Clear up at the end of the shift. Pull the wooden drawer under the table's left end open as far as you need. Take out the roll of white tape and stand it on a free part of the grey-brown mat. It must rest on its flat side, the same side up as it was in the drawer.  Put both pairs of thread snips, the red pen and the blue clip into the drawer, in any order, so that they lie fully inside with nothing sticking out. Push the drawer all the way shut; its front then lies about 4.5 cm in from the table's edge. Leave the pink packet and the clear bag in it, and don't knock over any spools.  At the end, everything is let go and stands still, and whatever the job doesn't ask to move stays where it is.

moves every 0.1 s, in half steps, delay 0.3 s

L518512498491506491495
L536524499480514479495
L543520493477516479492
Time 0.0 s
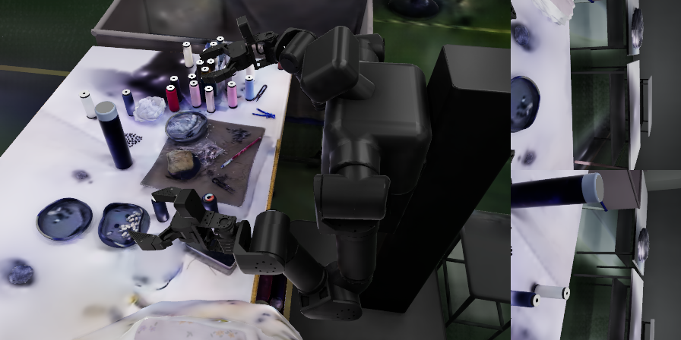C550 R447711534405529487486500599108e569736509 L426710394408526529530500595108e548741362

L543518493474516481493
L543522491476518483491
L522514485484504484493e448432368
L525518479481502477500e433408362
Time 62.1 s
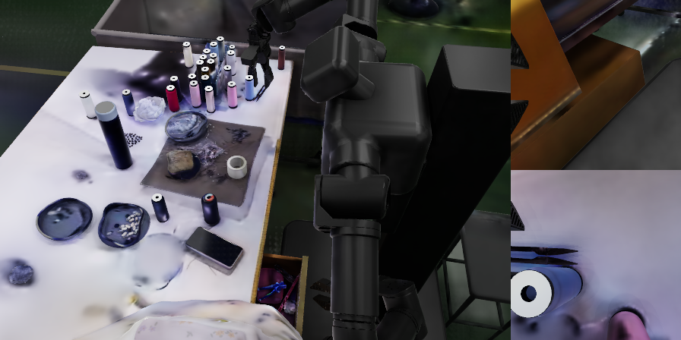C550 R502767584509600501408508537039e569654566 L543804389444567549526571434030e549705310

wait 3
R501518504491496505500
R503536508485490508500
R509540511490496503500
R505534507
R500518500500500500461
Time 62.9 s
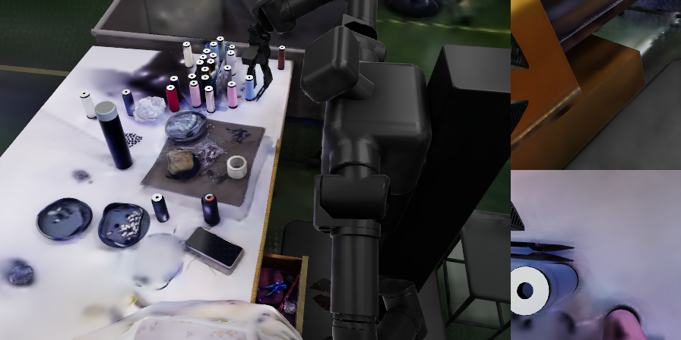C550 R502770585505600496406506533039e569655566 L543804389444567549526571434030e549705310

R502506500500500500461
R502500500500500500471
R502500498500500500486
R502500498500500500486
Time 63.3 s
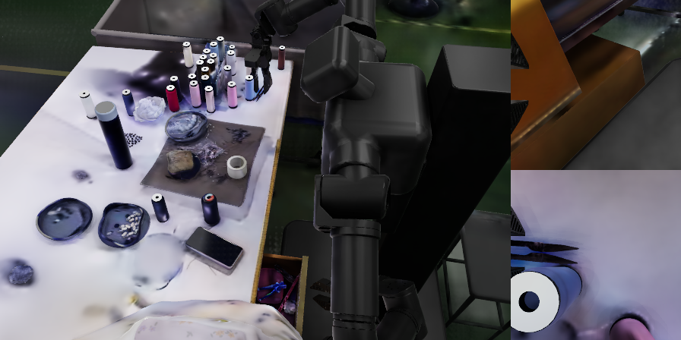C550 R502774585505600494406507533014e568658566 L543804389444567549526571434030e549705310

R502500498500500498486
R502484500
R500468498
R506446497
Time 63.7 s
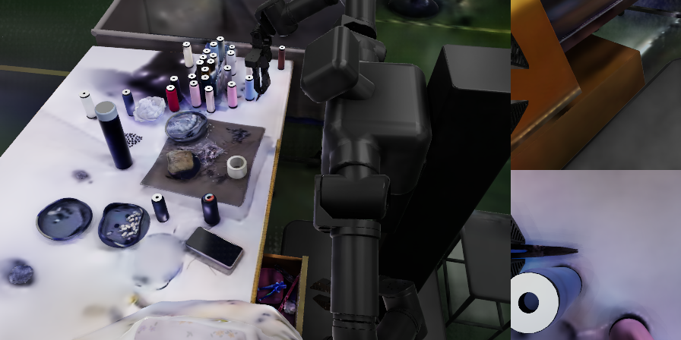C550 R503774585505600495406507533014e568657566 L543804389444567549526571434030e549705310

R515436492
R523440491
R526450489
R517472494
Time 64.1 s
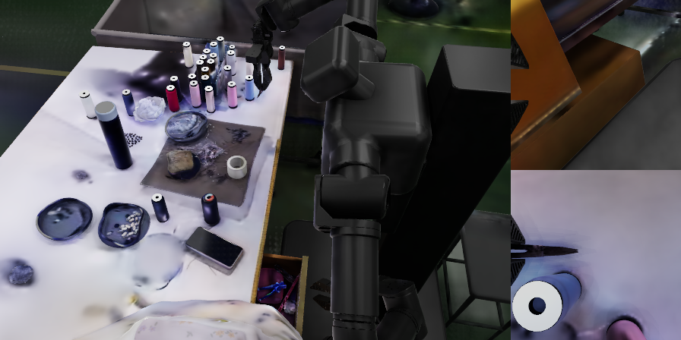C550 R505766584506600494406508533014e570652565 L543804389444567549526571434030e549705310

R504490499
hold
hold
hold
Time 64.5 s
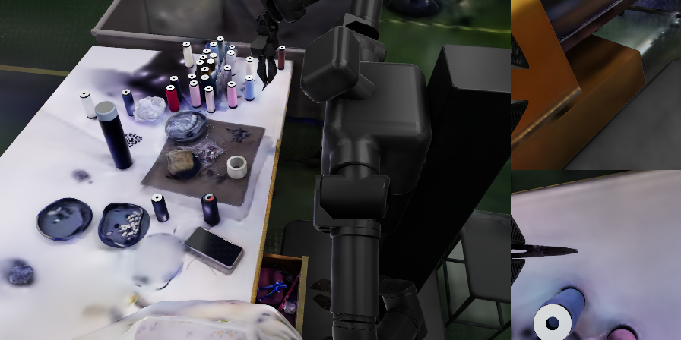C550 R509760583506600495406508533014e573644563 L543804389444567549526571434030e549705310

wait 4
R506492470494502497490
R513486443489506495490
R517482432489508493490
R511488459495504495490
R502492454493504495490
R500494439489508493490
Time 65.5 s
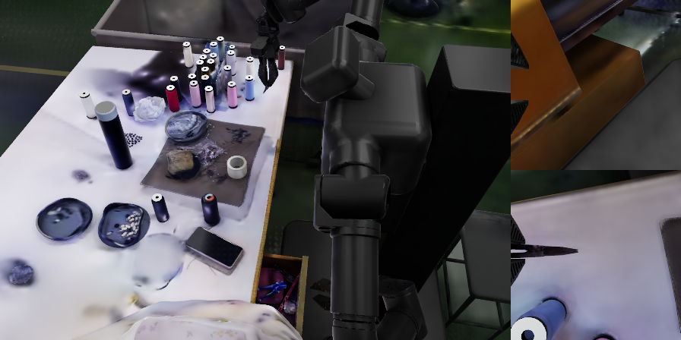C550 R510758574509599488408512536014e574642563 L543804389444567549526571434030e549705310

R495492427487506492490
R493494429487506492490
R491496426487506492490
R489498426487506492490
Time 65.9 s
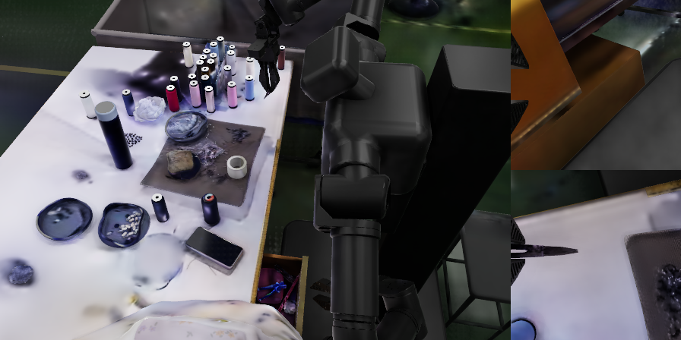C550 R511756562513597481410519539014e574642563 L543804389444567549526571434030e549705310

R487498426487508494490
R487498426487508494490
R487498430489506493490
R487498428487506492490
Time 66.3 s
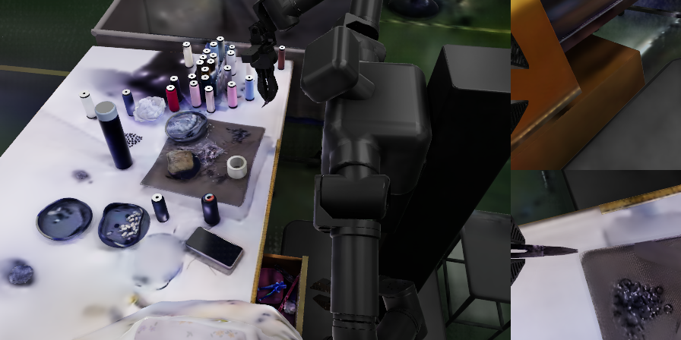C550 R509756548516594471414528543014e572646564 L543804389444567549526571434030e549705310

R488498424485508492490
R491498428487508492490
R489496426487506494490
R487496426487506494490
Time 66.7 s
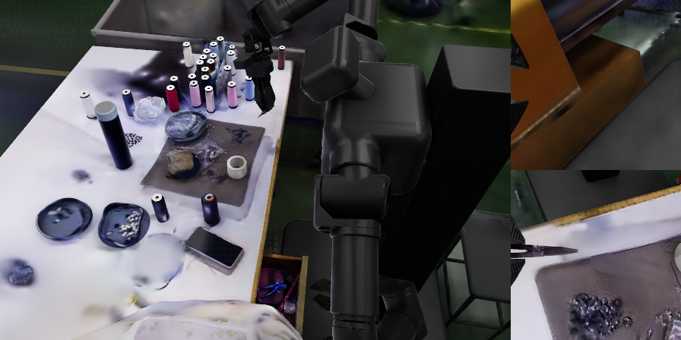C550 R507756533520590462419537545014e569653565 L543804389444567549526571434030e549705310

R487498428487506492490
R487496428487508492490
R490494424487508494490
R489494428487506494490
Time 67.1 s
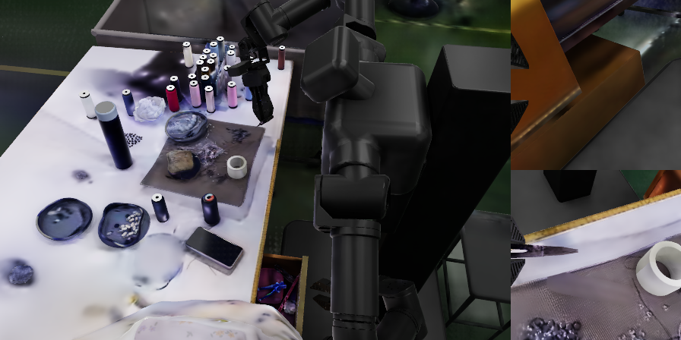C550 R506755519523585453423545545014e565661566 L543804389444567549526571434030e549705310

R491494428487506492490
R491494426487508492490
R491494428487508494490
R493494429487508494490
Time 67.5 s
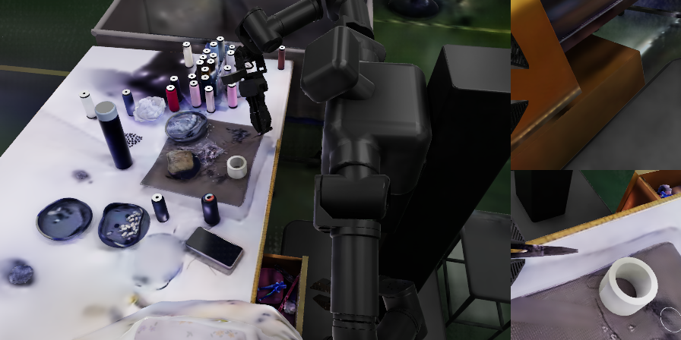C550 R504754504524579444429554545014e560671566 L543804389444567549526571434030e549705310

R493494429487508492490e478560483
R493494431487508492490e476562481
R493494427485508492490
R495496427487508492490
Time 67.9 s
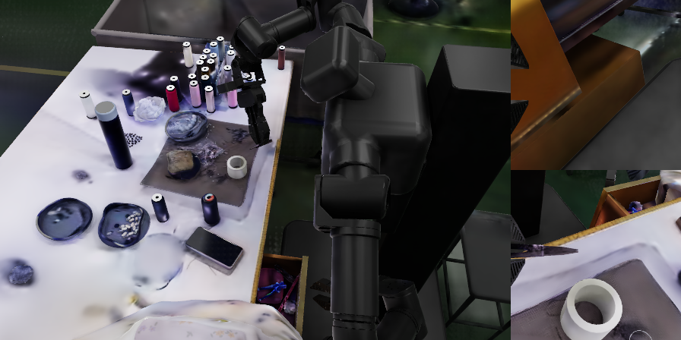C550 R503753489525573436434561544014e555681563 L543804389444567549526571434030e549705310

R495496427487508492490
R495494429487508490490
R495494431487510490490e478530481
R497496429487508492490e480522483
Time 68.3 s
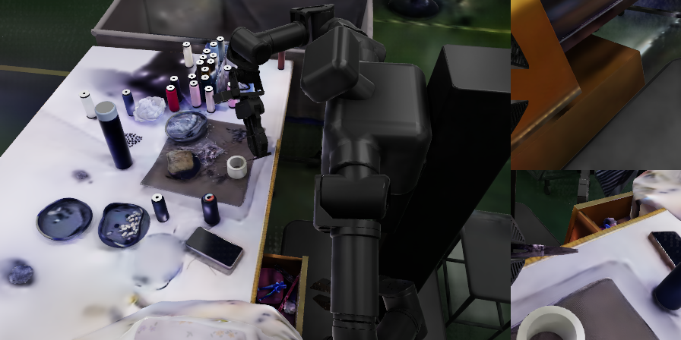C550 R502752474524565428440569542014e551691559 L543804389444567549526571434030e549705310

R499500431491506493490
R501500428493506493490
R503502428495506493490
R507506428497504494490e480522479
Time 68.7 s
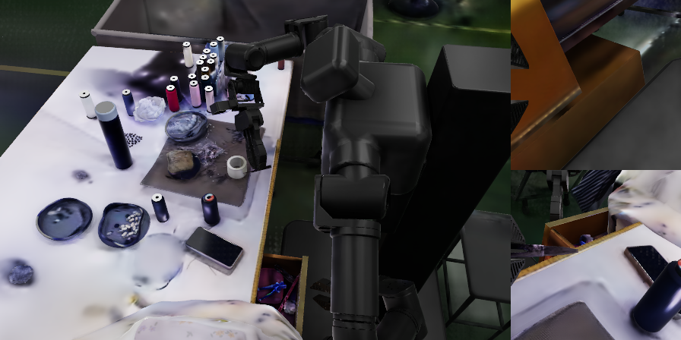C550 R501752460523558422447575540014e546698555 L543804389444567549526571434030e549705310

R511506427497504496490e478518481
R513510431502504496490
R517510430504502497490
R519510428506500499490
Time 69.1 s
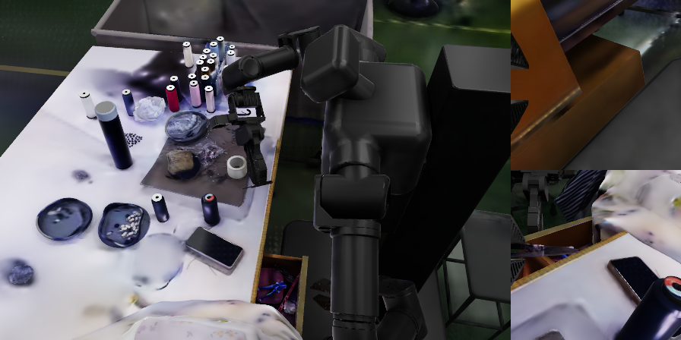C550 R502752446522556420451577540014e542705549 L543804389444567549526571434030e549705310

R519512430508500499490
R523514430510498499490
R525516431512498500490
R529516431514498500490
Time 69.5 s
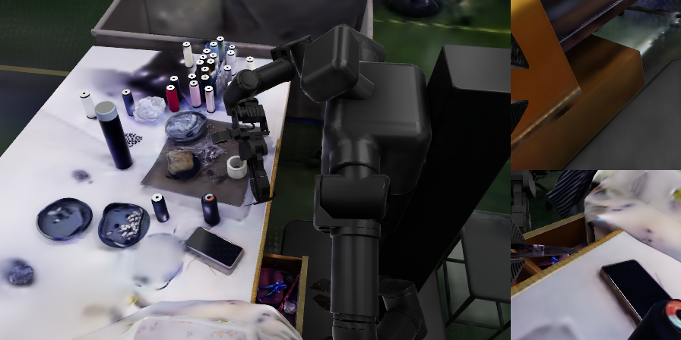C550 R505755432521560423453575546014e537710543 L543804389444567549526571434030e549705310

R531518433516496500490
R533520434516496500490
R530522435518496502490
R532522436520496503490
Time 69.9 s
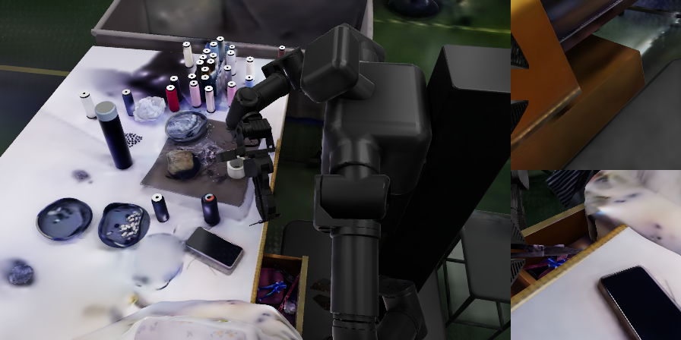C550 R510760419521569431452569554014e531715533 L543804389444567549526571434030e549705310

R533520434520496501490
R530528437520498501490
R526536441520498505490
R518548452521502507490
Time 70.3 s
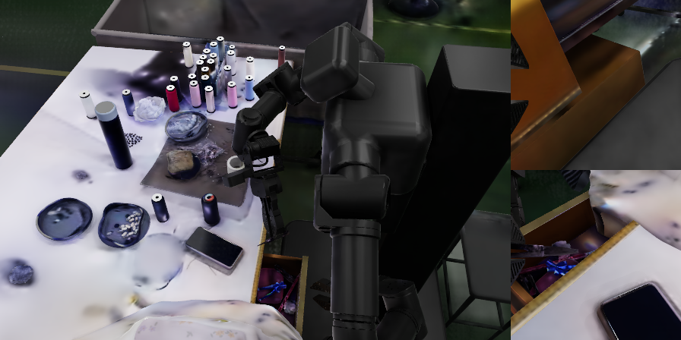C550 R515764407520579442450559563014e525720520 L543804389444567549526571434030e549705310

R509558461523506507490
R503566478521508509490
R498566488519510510490
R494566499517510508490
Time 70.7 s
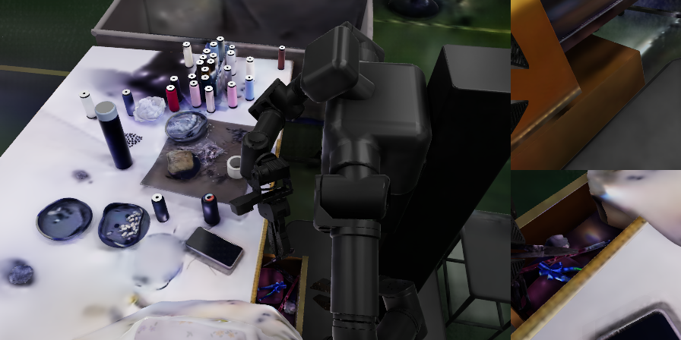C550 R517774398515588455449546573014e522723506 L543804389444567549526571434030e549705310

R494562499515510508490e505506480
R490560503515510510490
R492556503513508510490
R498532500508506503516
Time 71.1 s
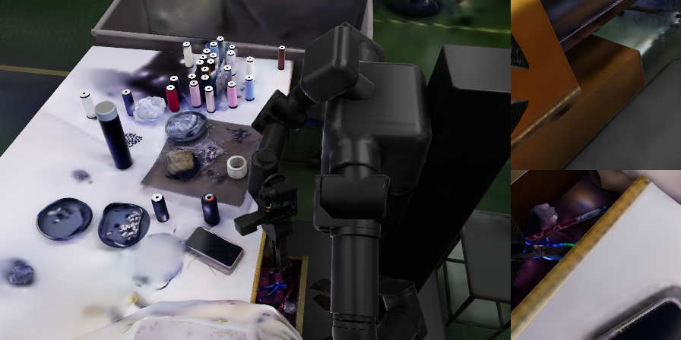C550 R515787396505594466452533582014e524726499 L543804389444567549526571434030e549705310

R506512499502502500516
R502502498500500500514
R501504504502500500507e487492504
R501488510e485488510
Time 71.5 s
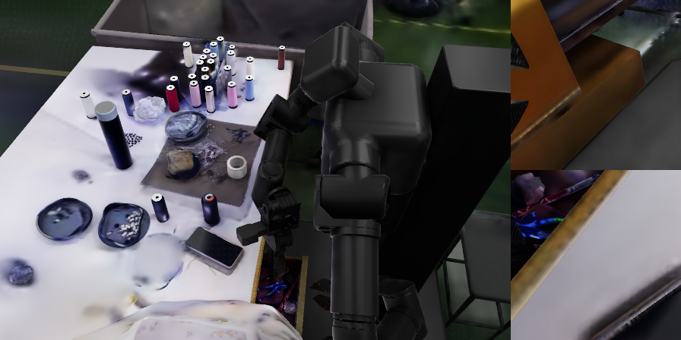C550 R514793396500595470454526585023e524726497 L543804389444567549526571434030e549705310

R500470514
R502446514496500501500
R504428513490500501500
R506430515490500501500
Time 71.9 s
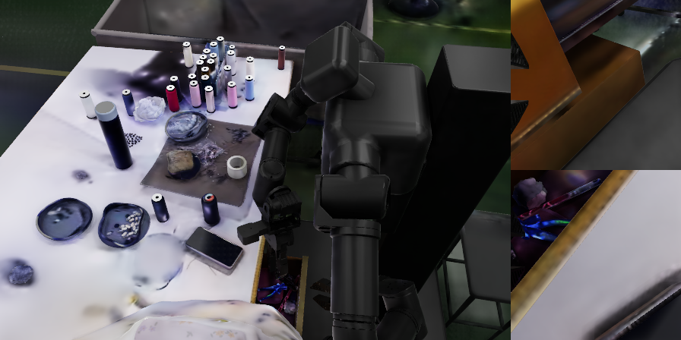C550 R515790398500596472454525585029e523725498 L543804389444567549526571434030e549705310

R504438513490500501500e483482536
R503464506494500501500e483484524
R498490504
hold
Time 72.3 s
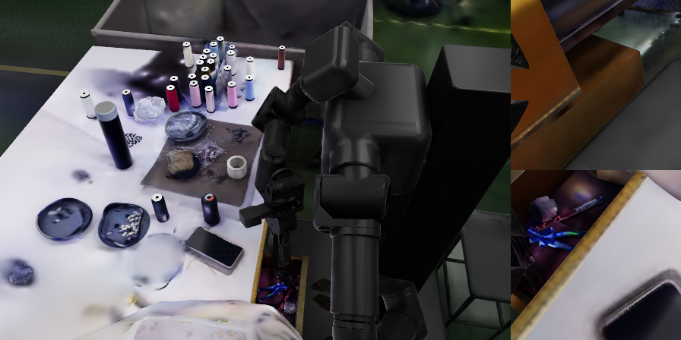C550 R516776400500594465454531583029e522724503 L543804389444567549526571434030e549705310

hold
hold
hold
R497482524496500499500 L477500503
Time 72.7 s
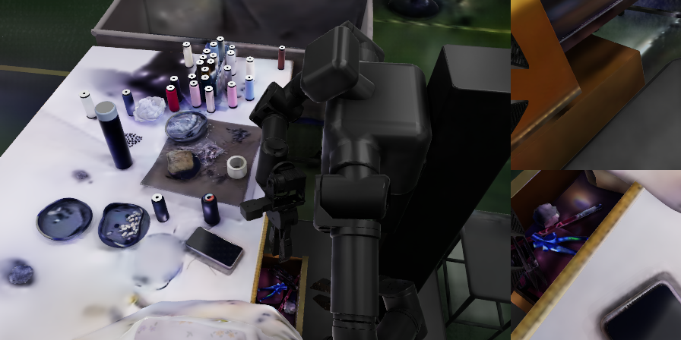C550 R516775401499593464454531583029e520722507 L543804389444567549526571434030e548704310

R492464547494498497500 L457500507
R489470537 L459498507
R489468535 L463496507
R498460548496500499500e488462559 L455496508
R490454559494500499500e489452573 L442496509
R491472541 L455496508
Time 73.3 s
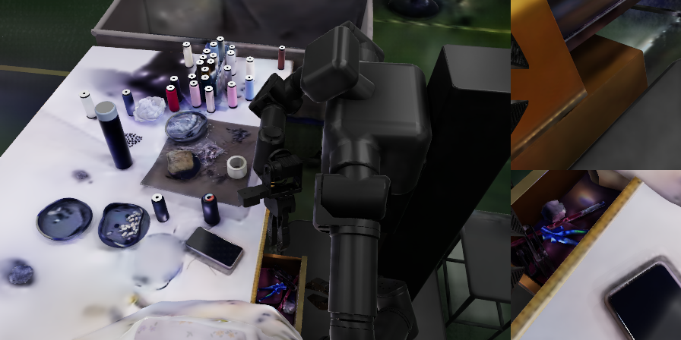C550 R516769408502593462453534582029e520718515 L538804390445568549527570434030e546703309

R493470537500498502511 L457496507
R502460549498498500511 L457496507
R494454560500500502509 L445494507
R497470538e497460540 L455494506
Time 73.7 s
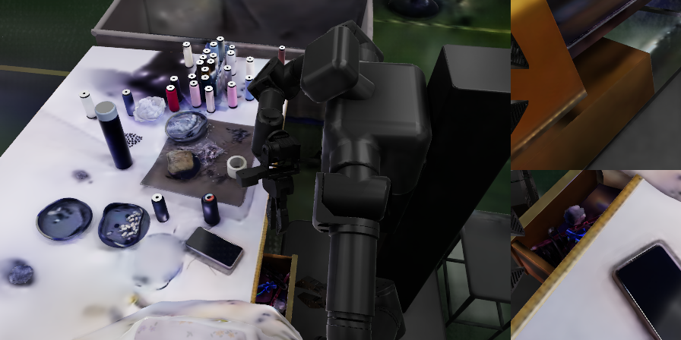C550 R515762417503592460453537581032e519712525 L531805391445568549527570434030e543701308

R499470536500500502511e495458540 L445494507
R504462549502498502510 L436498510
R499474536502500502507 L418494512
R496490512 L410490513501498506500
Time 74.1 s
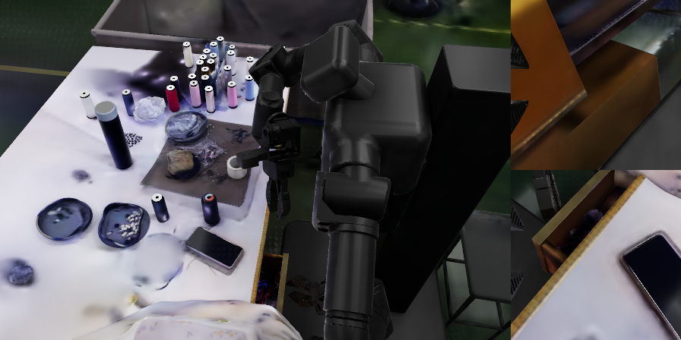C550 R515755427502591460453537580042e520706534 L524805392446568549527570434030e540700308

L414490513
Re490484503 L416492513
Re487480504 L420492512
L426492513
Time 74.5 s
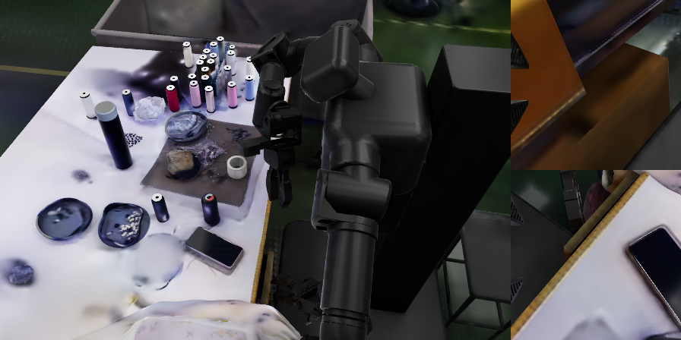C550 R515752431501592460453536581049e520701538 L510805394445568549528570434030e537698307

L438492510
L451492508
L469494504
L484496502
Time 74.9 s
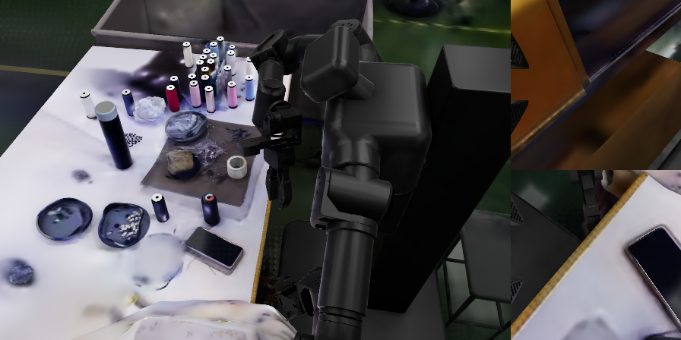C550 R515752431501592460453536581049e519700539 L498805396445567549527570434030e533698308

L510490497
L529482494
Re492484503 L545474494500500498511
Re490484503 L547474496500500498511
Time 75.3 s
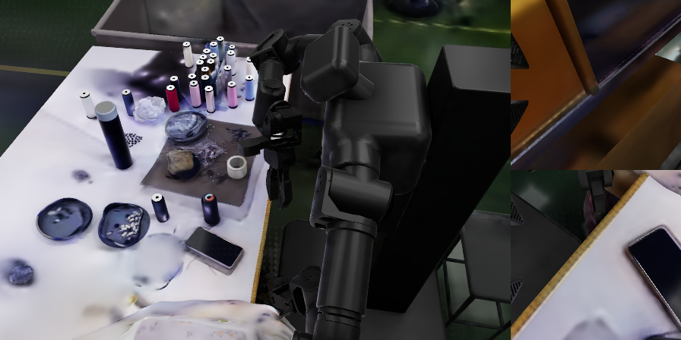C550 R515752431501592460453536581049e519699539 L495803396444566549526571434030e533697307

L537474497500500500508
L529482498
L520486499500500498511
L516486498500500498510
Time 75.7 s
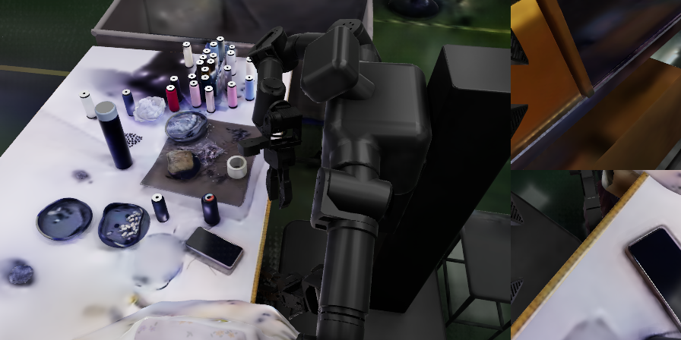C550 R515752431501592460453535581049e518697539 L503798395443566549526571434040e535694306

L514486498500500498508
L512488498
Re492486501 L512488500
Re492486503 L512490500
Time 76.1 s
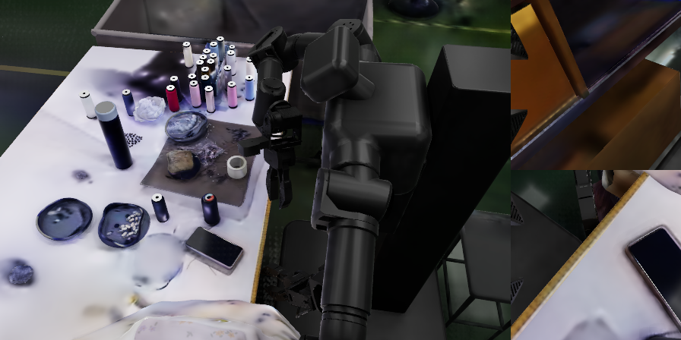C550 R515752431501592460453536581049e518697539 L507795395444567549526570434049e536692305

L512490500
L510492499
L506496499
hold
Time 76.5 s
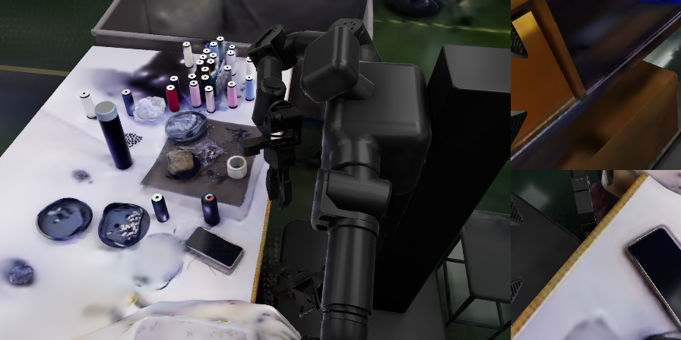C550 R515752431501592460453535581049e517696539 L508793394444567549526571434050e536691304

hold
hold
hold
hold
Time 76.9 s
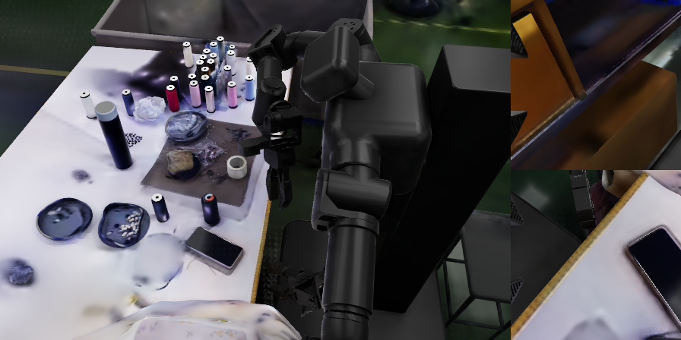C550 R515752431501592460453536581049e517696539 L509793394444567549526570434050e537690304

hold
hold
hold
hold
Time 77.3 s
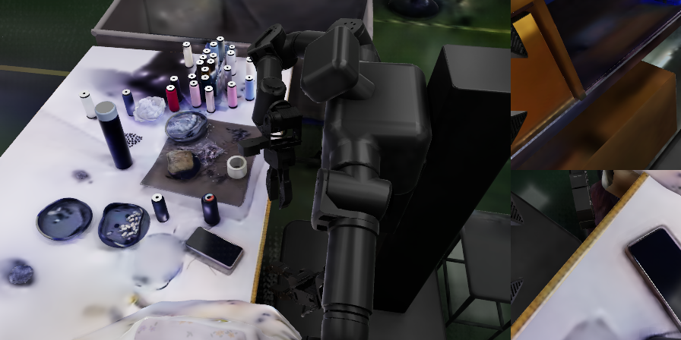C550 R515752431501592460453536581049e517695539 L509793394444567549526570434050e537690304

hold
hold
hold
hold
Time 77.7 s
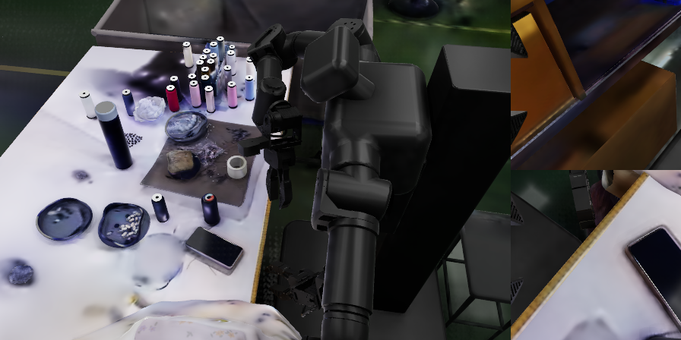C550 R515752431501592460453536581049e517695539 L509793394444567549526570434050e537690304

hold
hold
hold
hold
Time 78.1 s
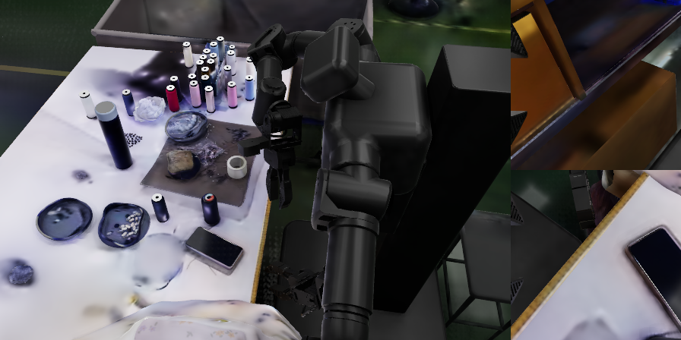C550 R515752431501592460453536581049e517695539 L509793394444567549526570434050e537690304

done
